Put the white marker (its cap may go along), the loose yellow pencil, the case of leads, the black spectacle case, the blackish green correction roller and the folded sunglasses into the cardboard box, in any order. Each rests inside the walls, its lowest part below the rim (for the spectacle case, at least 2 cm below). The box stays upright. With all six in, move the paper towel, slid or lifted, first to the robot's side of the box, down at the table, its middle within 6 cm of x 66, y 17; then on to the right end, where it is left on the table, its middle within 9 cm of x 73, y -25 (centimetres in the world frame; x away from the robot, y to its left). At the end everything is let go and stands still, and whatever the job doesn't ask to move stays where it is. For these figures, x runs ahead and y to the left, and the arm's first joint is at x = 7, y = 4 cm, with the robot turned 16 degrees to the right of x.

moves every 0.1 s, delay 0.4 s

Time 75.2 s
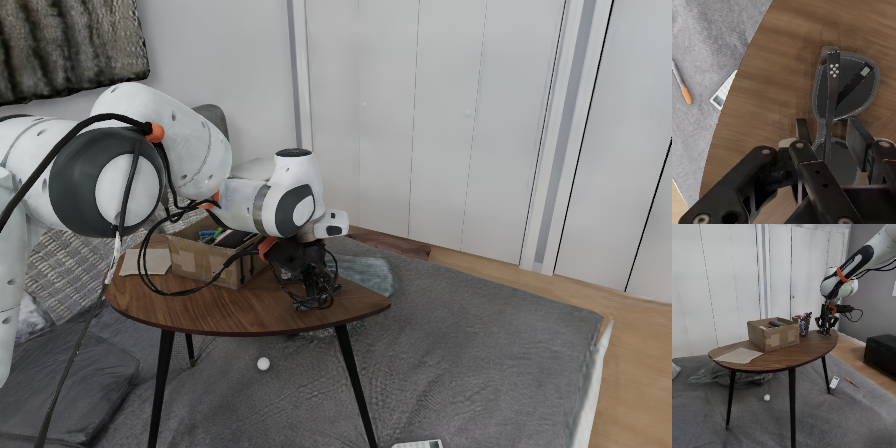C524 R492643471510599511429499571034e433536365

R502500501499501499480
R501500501499501499490
R502500501499500499495
R500495497499500499495
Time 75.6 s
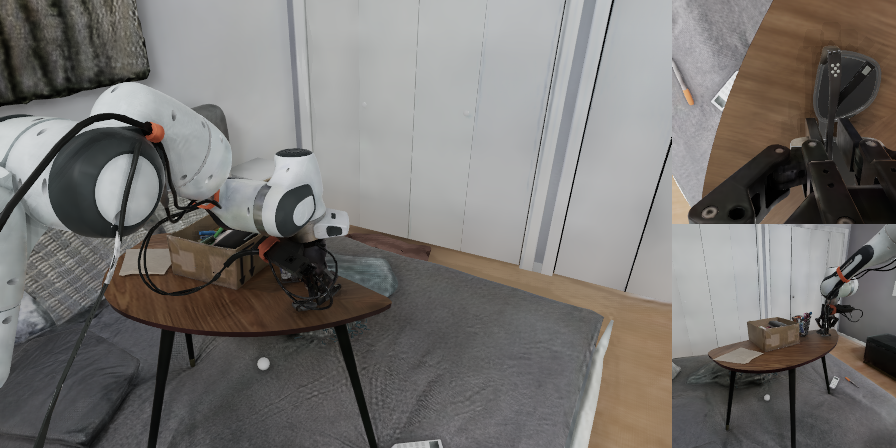C524 R492643470510599511430499572015e433536365

R499489494499500499495
R495477487
R492465480
R486455475
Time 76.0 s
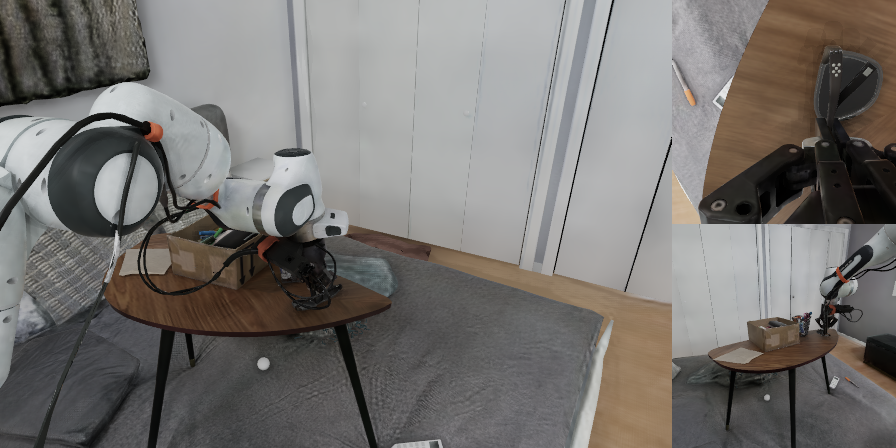C524 R492643471511599511431500573005e432536365

R482451471
R477451470499498500495
R474453472499497500495
R465450478500494500495
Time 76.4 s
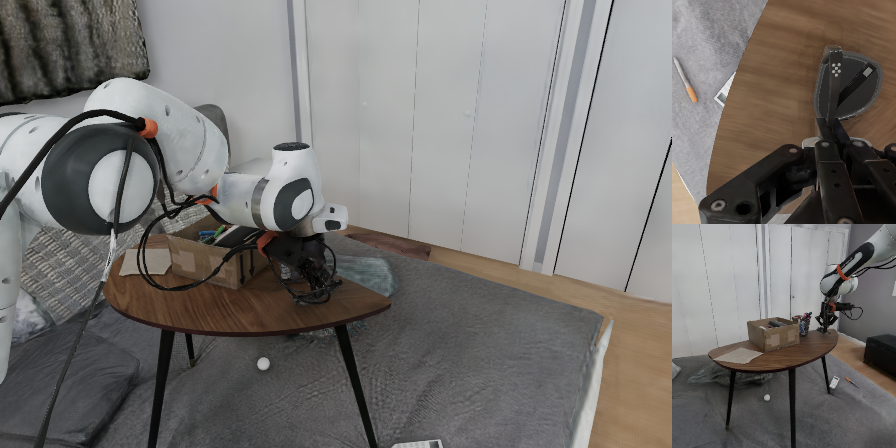C524 R492639471511599511432500573005e431534364

R457447485500492499495
R449450498501490499495
R444455509501489499495
R449468516500489499495
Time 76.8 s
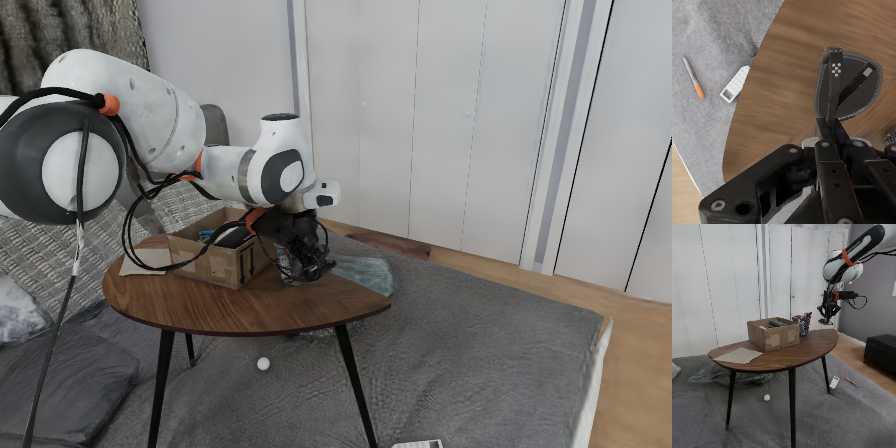C524 R488624467512599512431500572005e426528356

R457479520500490499495
R465485523500491498495
R470491527500492498495
R472494531500492498495
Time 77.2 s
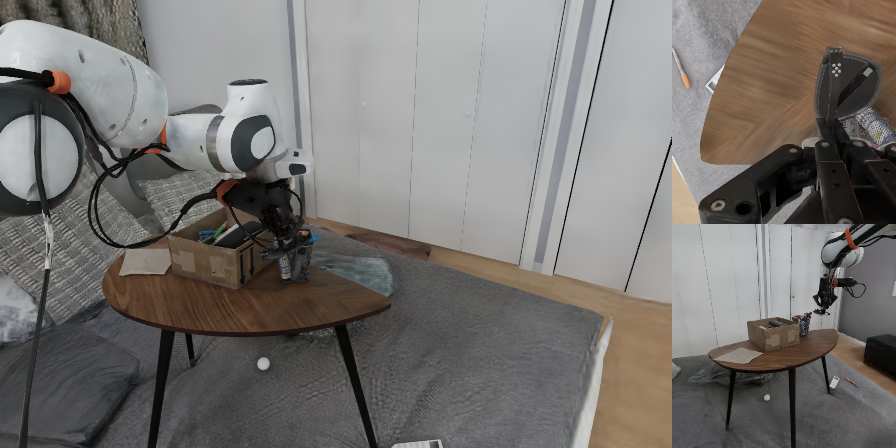C524 R474609470512598515425499566005e421524351

R473497534499493498495
R473499536499493499495
R473500538500493499495
R474500538500493499495
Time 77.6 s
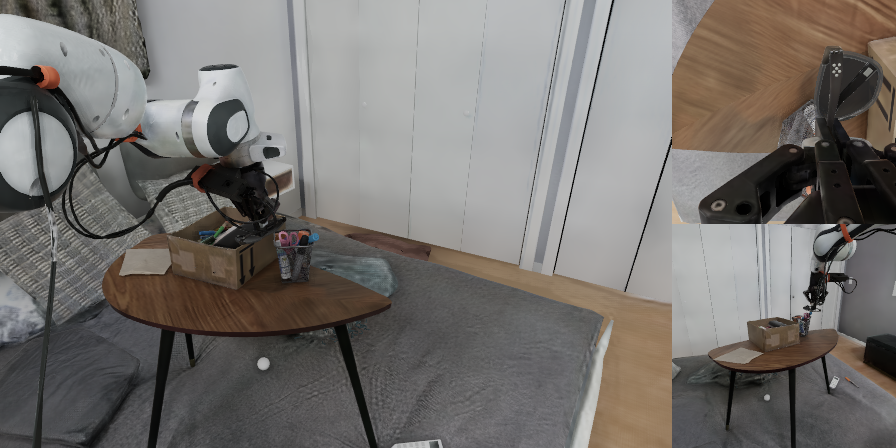C524 R462604478512598518419498559005e418525352

R474501538500493498495
R474502539500493498495
R474503539500494499495
R474506539499494499495
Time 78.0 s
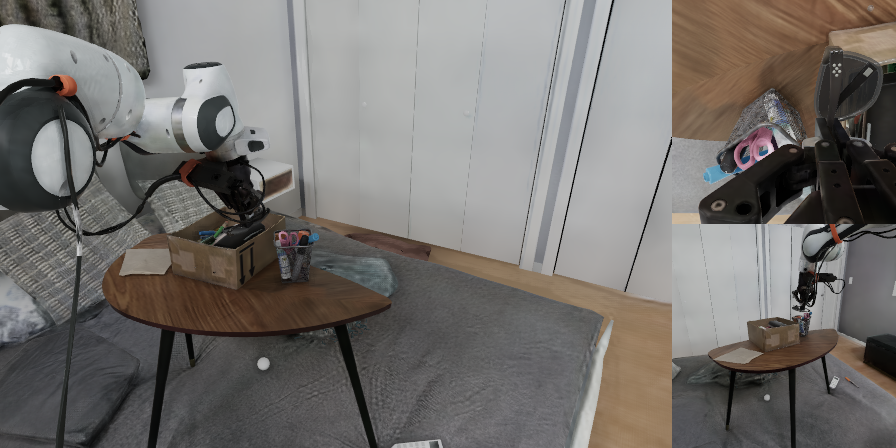C524 R453604489511597520415499553005e418528358

R475507540499495499495
R476508540500496499495
R477512540
R477516540
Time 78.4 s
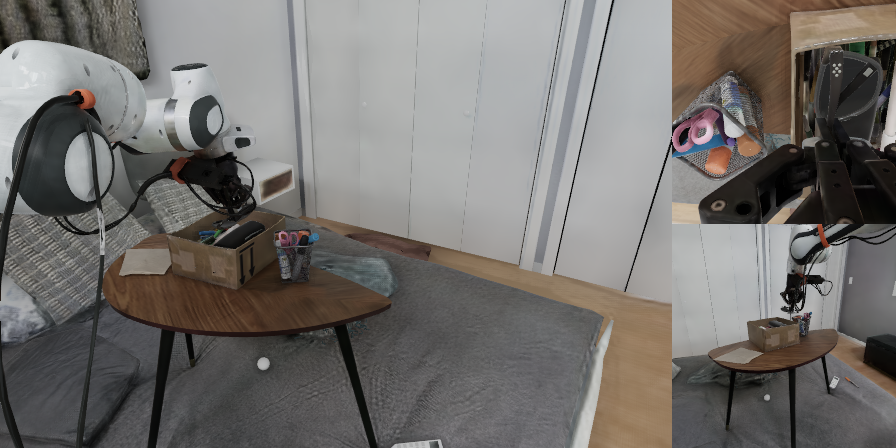C524 R444605500511597523412499547005e418532366

R479517538
R486512528
R491513523
R496513518
